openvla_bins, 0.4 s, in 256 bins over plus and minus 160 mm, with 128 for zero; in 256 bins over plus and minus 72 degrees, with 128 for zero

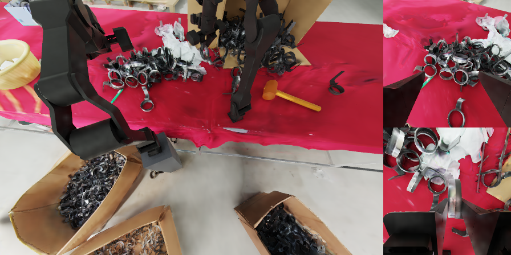R 67 -419 583, -3 28 96, 85 -50 17, 16. L -320 -303 435, -28 -37 89, 93 -34 15, 86. Camera 546, 0 -40 -92

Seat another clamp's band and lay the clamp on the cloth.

84 176 104 151 103 70 0 128 128 128 128 128 128 255
